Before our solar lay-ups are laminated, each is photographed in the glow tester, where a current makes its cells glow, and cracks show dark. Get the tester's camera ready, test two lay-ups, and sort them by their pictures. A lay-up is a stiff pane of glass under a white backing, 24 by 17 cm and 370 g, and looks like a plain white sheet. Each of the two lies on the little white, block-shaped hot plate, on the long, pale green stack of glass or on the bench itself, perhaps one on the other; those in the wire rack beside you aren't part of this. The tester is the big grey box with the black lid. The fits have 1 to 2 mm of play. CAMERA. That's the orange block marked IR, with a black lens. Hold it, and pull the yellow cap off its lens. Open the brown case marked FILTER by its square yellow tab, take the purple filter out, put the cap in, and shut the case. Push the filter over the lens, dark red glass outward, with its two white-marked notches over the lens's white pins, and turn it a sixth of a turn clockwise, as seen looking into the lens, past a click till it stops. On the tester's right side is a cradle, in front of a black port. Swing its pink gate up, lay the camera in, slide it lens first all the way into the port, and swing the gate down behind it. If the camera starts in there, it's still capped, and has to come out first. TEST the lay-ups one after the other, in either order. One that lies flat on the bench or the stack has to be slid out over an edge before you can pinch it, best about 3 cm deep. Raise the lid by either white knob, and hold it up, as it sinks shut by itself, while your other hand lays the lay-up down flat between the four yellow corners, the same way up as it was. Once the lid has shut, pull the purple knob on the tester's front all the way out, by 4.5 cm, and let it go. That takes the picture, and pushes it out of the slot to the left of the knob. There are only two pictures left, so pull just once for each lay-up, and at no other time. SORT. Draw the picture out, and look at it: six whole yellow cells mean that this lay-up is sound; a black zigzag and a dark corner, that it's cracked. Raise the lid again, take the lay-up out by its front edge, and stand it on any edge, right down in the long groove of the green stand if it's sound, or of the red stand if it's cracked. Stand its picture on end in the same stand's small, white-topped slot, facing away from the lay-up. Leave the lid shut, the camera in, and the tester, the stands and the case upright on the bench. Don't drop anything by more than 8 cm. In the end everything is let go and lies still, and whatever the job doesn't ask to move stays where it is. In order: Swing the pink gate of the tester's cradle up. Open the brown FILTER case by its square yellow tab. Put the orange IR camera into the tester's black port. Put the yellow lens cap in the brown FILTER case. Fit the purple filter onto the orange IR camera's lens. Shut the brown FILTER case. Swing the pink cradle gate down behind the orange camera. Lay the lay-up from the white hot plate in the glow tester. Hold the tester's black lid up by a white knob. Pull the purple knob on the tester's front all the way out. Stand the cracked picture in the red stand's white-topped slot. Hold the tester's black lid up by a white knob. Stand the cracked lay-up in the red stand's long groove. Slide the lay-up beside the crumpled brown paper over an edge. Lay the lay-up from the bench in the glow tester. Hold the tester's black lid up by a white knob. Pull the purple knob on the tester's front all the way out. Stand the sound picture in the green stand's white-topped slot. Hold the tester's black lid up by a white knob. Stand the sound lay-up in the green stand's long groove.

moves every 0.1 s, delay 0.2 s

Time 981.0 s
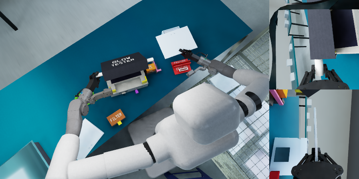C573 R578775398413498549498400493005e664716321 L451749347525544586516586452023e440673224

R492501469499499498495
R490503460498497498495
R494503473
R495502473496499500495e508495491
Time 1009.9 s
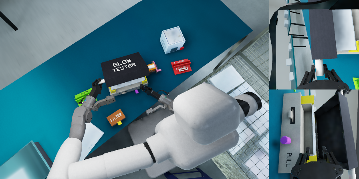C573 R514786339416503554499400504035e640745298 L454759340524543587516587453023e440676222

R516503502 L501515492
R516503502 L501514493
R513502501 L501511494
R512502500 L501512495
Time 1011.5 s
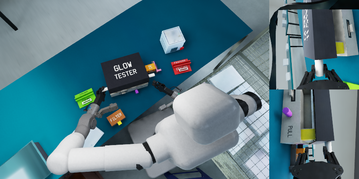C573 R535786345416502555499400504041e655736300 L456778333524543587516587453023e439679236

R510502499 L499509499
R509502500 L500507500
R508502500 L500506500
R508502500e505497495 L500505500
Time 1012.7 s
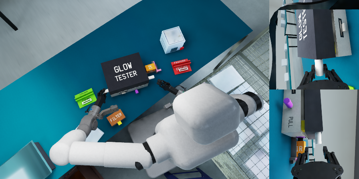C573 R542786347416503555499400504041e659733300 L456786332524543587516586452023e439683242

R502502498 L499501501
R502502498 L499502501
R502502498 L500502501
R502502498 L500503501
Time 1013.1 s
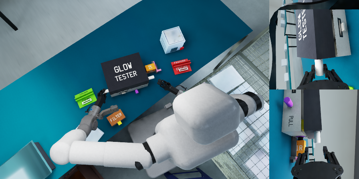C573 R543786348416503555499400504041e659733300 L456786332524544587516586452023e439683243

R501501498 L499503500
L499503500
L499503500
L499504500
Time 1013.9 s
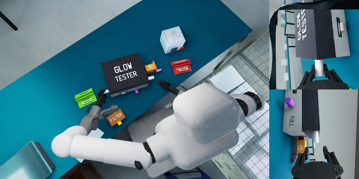C573 R543787347416503555499400504041e660732299 L456788332524543587516587453023e439683249

L499500500500500500517
L499500500500500500511
L500500499
hold
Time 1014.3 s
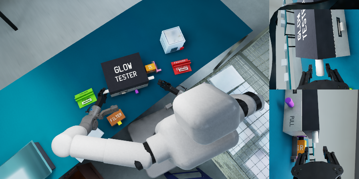C573 R543787347416503555499400504041e660732299 L456788332524543587516587453038e439683249

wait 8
L499498495
L497495490
L496494487
L496493488
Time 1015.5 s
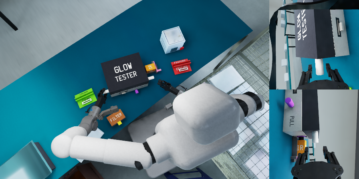C573 R543787347416503555499400504041e660732299 L456788331524543587516587453039e439683248

L496494489e498498478
L500493490498495494500e499498475
L502491492498490488500
L507490495497490486500
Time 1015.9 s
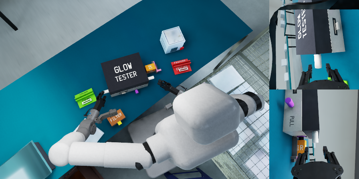C573 R543787347416503555499400504041e660732299 L455786326525544586515586452039e439681242

L507493494496489485500
L508492496497489485500
L508493495496489485500
L508493495496490485500
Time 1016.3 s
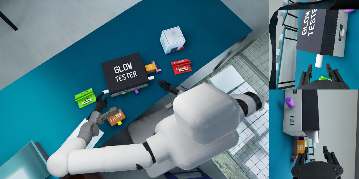C573 R543787347416503555499400504041e660732299 L456783323520543588539579452039e439680233

L508491495497490485500
L508492495497489485500
L508492496496489485500e504498483
L508492496496489486500e505500479
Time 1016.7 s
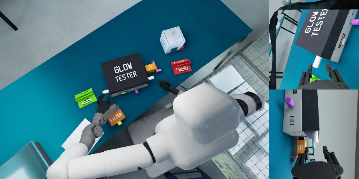C573 R543787347416503555499400504041e660732299 L460780321515545588564563457039e440679224

L508492496497489486500
L509493496497489485500
L510495497497489485500
L512496501498490486500
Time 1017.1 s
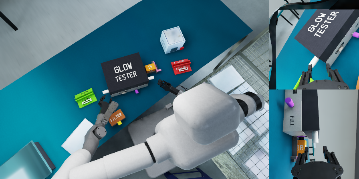C573 R543787347416503555499400504041e660732299 L463778318510548587582545466039e442681215

L514500502497491488500e511519481
L512502501497494491500
L512501504499494492500
L511504504499494493500e514527484
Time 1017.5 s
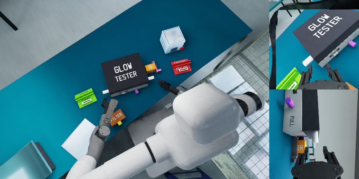C573 R543787347416503555499400504041e660732299 L467778318507550586593527476039e447688205

L514506504499494491500
L512504504499494492500
L512505504499495494500
L512506504499496494500
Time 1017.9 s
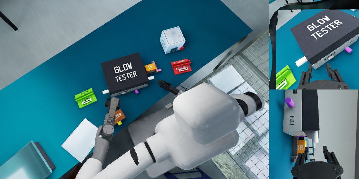C573 R543787347416503555499400504041e660732299 L472779319505551586597516484039e452697199

L512507504499496494500
L512507504499495494500
L513508503499495494500
L509505502499497496500
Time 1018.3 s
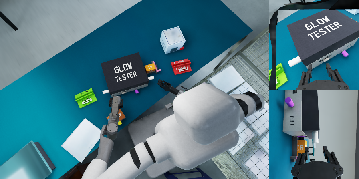C573 R543787347416503555499400504041e660732299 L477782320504552585599508490039e456705197

L508505503499497496500
L510506504499497496500
L512509503499496495500
L511509503499496495500
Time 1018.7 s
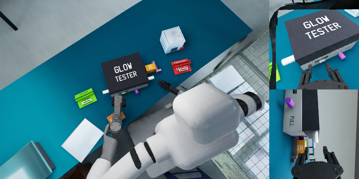C573 R543787347416503555499400504041e660732299 L481784321503553585600501495039e460712196

L511510503498496495500
L510509503498496495500
L511509503499496495500
L511509503499496495500
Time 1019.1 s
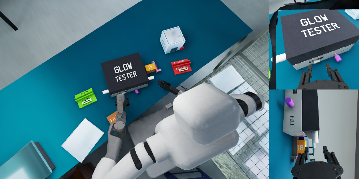C573 R543787347416503555499400504041e660732299 L486787323502554584600494501039e464718196

L511510503498496495500
L511509503498496495500
L511509503499496495500e517516500
L511510503499496495500e517515500
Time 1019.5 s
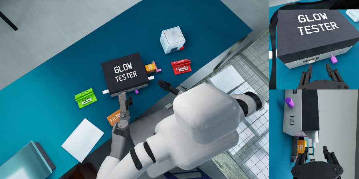C573 R543787347416503555499400504041e660732299 L491790324501555583599487507039e469724197

L511510502498496495500
L511510502498496495500
L511509503499496495500
L511510503499496495500
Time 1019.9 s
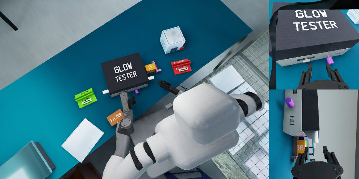C573 R543787347416503555499400504041e660732299 L495794326501556583597480513039e475730198

L510509503498497495500
L509508502498497496500
L507506502499497497500
L507506501499498497500
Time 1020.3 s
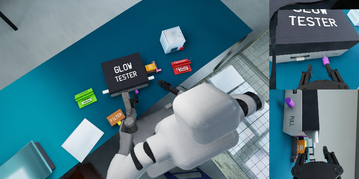C573 R543787347416503555499400504041e660732299 L500797327500557582595474518039e480734199

L506506501499498497500
L505506501499498497500
L505506501499498497500
L504505501
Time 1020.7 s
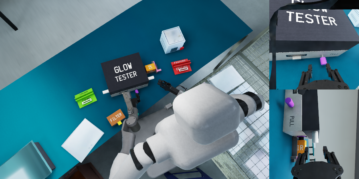C573 R543787347416503555499400504041e660732299 L502798328500558581593471521039e482736200

L504505501499498498500
L504505501e509504500
L504504500500498498500
L503504499
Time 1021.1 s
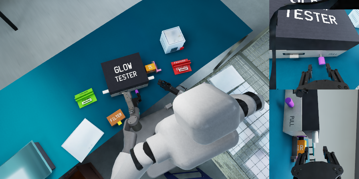C573 R543787347416503555499400504041e660732299 L504800329500559581592468523039e485738200

L501504499
L501504500499499499500
L502504500
L502504500499499499500
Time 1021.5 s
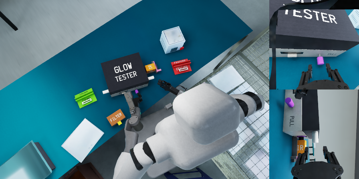C573 R543787347416503555499400504041e660732299 L506800329500558581591466525039e487739201

L502504499
L503504500499499499500
L502504500
L502503500499499498500
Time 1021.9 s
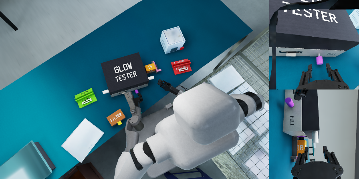C573 R543787347416503555499400504041e660732299 L507801329499559581590465526039e488740201

L502503499
L502503500
L501504500499499499500
L501503500
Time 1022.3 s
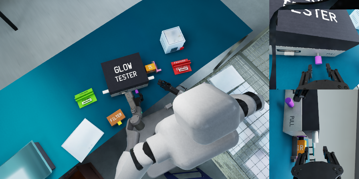C573 R543787347416503555499400504041e660732299 L508802330500559580589463528039e489740201

L500503499
L500502499
L500502499
L500502499
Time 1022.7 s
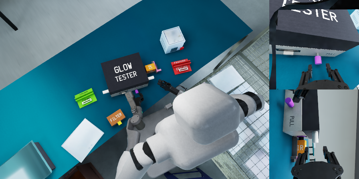C573 R543787347416503555499400504041e660732299 L508802330499560580588463528039e490741202

L500502499
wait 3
L500503503
L501505506
L501505507
L501504506
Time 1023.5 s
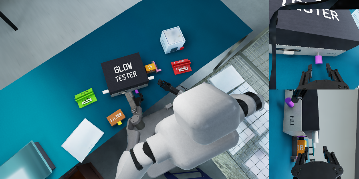C573 R543787347416503555499400504041e660732299 L508803330499560580588463529039e490741202

L500504506
L500503506
L500502505
L500502504
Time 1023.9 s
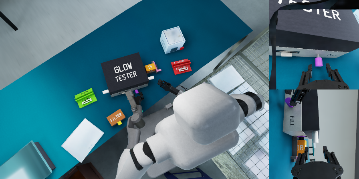C573 R543787347416503555499400504041e660732299 L508805333499560580588463529039e491743205

L500503504
L500503504
L500502504
L500501503
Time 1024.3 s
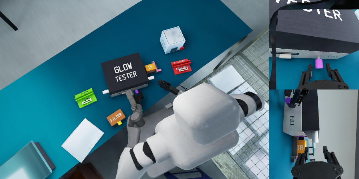C573 R543787347416503555499400504041e660732299 L508806334499560580588463529039e492744206

L500501503
L500501503
L500501503
L500501503
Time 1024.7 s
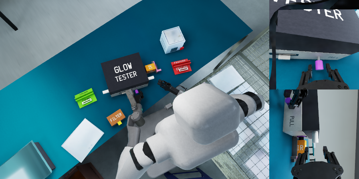C573 R543787347416503555499400504041e660732299 L508807335499560580588463529039e492744207

L500501503
L500501502
L500501502
L500501503
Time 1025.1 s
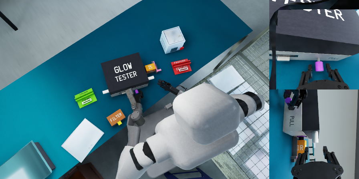C573 R543787347416503555499400504041e660732299 L508808336499560580588463529039e492745208

L500501504
L500501503
L500501502
L500500502501500500468
